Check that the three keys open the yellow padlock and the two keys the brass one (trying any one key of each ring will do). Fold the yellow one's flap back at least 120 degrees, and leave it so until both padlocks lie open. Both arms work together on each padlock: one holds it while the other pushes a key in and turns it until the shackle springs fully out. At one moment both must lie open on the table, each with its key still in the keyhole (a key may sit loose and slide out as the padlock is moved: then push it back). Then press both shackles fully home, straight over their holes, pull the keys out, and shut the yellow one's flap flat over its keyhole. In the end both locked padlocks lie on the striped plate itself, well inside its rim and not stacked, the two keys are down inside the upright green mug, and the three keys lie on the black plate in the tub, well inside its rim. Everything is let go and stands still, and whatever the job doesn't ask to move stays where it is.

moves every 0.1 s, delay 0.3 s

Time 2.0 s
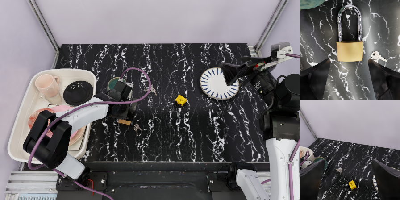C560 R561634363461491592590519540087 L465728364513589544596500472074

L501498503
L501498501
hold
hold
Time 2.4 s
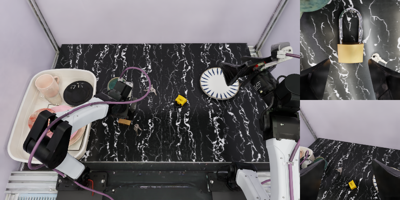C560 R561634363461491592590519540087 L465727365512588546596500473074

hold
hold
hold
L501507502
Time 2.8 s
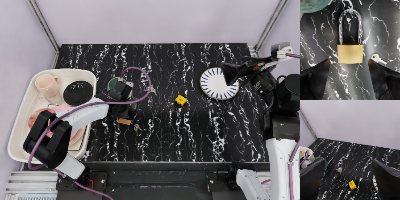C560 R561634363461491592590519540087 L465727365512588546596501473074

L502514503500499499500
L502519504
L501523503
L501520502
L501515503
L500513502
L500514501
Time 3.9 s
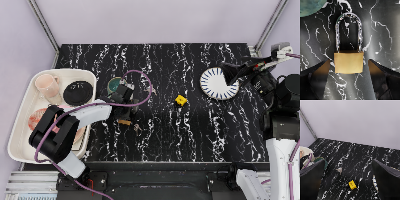C560 R561634363461491592590519540087 L466734367513587547596500474074

L498506499
L498505498
L498505498
L498505498
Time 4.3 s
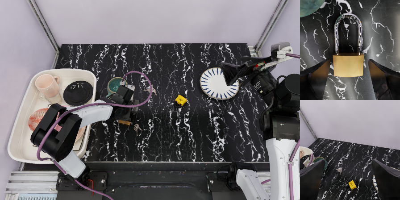C560 R561634363461491592590519540087 L467736367513587547596500474074

L498505498
L498505498
L499503499
hold
hold
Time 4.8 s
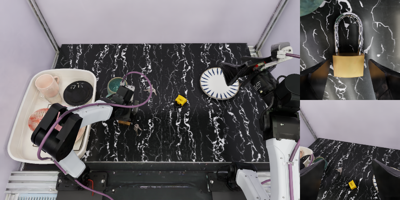C560 R561634363461491592590519540087 L466737367513587547596500474074

hold
L501499500500500500460
L500499500500500500460
L500499500500500500460
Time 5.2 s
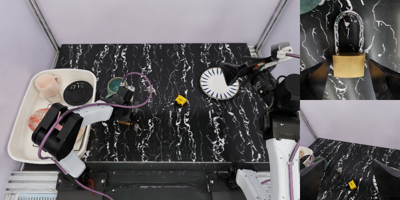C560 R561634363461491592590519540087 L466738366513588547596500474074

L500499500500500500460
L500499500500500500460
L500499500500500500460
hold
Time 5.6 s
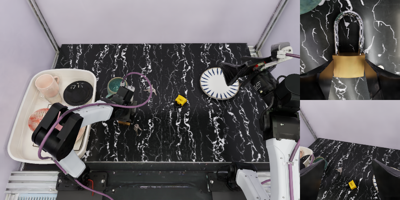C560 R561634363461491592590519540087 L466738366513588547597500474057

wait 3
L502487500500502500490
L505476500499505501490
L514473499497516503490
L523471500496526504490
L534473503497536503490
L539479502497542502490
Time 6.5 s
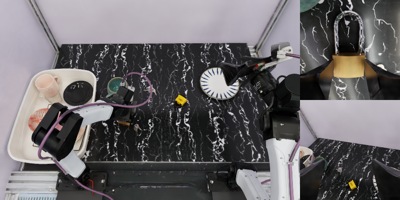C560 R561634363461491592590519540087 L466737365512589544596501473057

L539489498496545503490
L537493495495547503490
L539492496497547501490
L541489497498548499490
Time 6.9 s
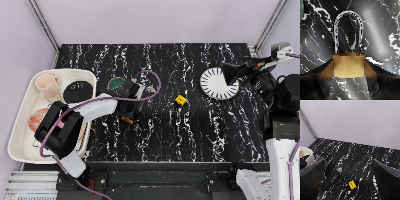C560 R561634363461491592590519540087 L473732366520591536585502447057

L542488498499548497490
L542488497499548495490
L543489496499548493490
L543489494499549492490
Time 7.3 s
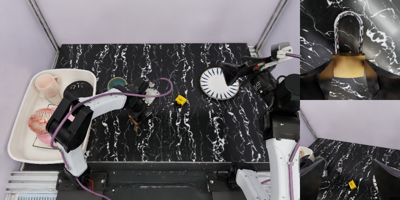C560 R561634363461491592590519540087 L483732364528594520557501418057

L544489492500549490490
L544489491500549489490
L541498490500545488490
L538507490500541487490
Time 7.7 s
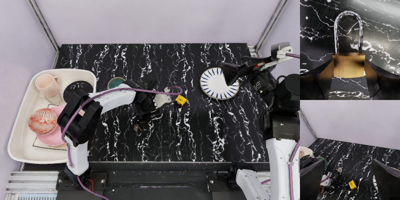C560 R561634363461491592590519540087 L493733364536593505519498402057

L528511491499529489490
L520510492499519491490
L517499496500511492490
L515498497499508493490
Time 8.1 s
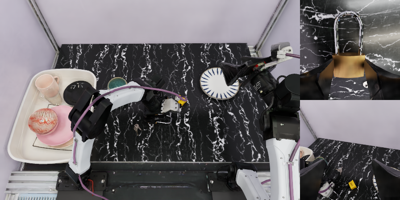C560 R561634363461491592590519540087 L502736362541591489481497402057

L513498496499506494490
L512498496498505495490
L512498496498505495490
L511498496498505495490
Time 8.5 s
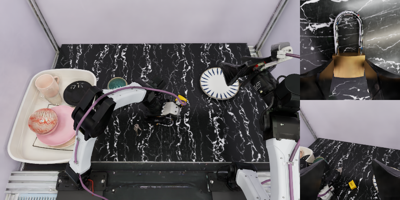C560 R561634363461491592590519540087 L503737362542589486472498404057

L510498496498504496490
L508498497499503497490
L506498497499502497490
L504498497
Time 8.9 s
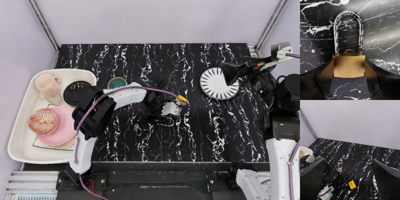C560 R561634363461491592590519540087 L504737361544589485470498405057

L502498499
hold
hold
hold
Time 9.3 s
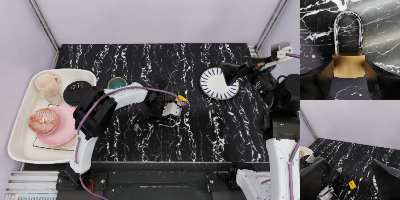C560 R561634363461491592590519540087 L506737360546587482467498406057

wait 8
L499501501
L499502501
L499502501500499501514
L499502500500499501513
L498502500500499501513
L498502499
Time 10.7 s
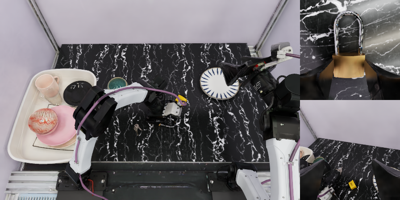C560 R561634363461491592590519540087 L507737360546587482467498406057

L497503499
L497503498
L497503498
R482519502496497500500 L497490498
